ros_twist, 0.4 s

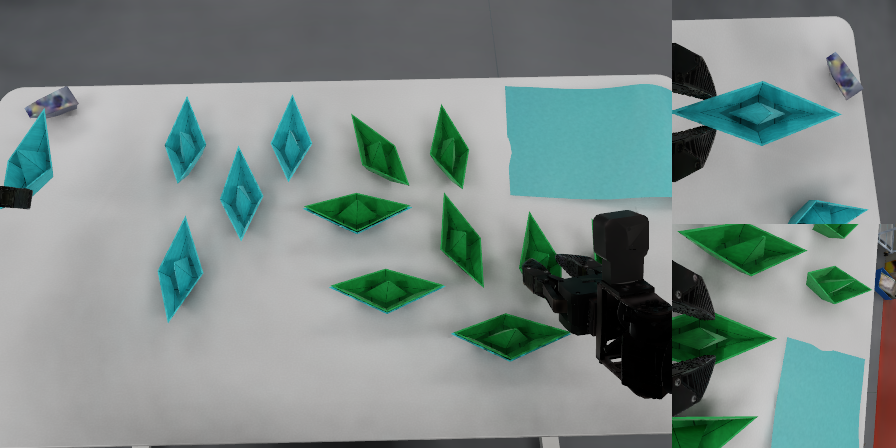R 459 -294 56, 66 10 -74, 15 -99 0, 34. L 524 451 125, 41 -6 -91, -14 -99 1, 24. Camera 152 1 857, 42 1 -91, 1 -100 0

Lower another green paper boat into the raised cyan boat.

right_twist: {linear: {x: 0.002, y: -0.002, z: -0.030}, angular: {x: -0.01, y: 0.00, z: 0.01}}
right_gripper: {position: 0.020}
left_twist: {linear: {x: 0.001, y: 0.004, z: 0.001}, angular: {x: 0.01, y: 0.00, z: 0.00}}
left_gripper: {position: 0.020}
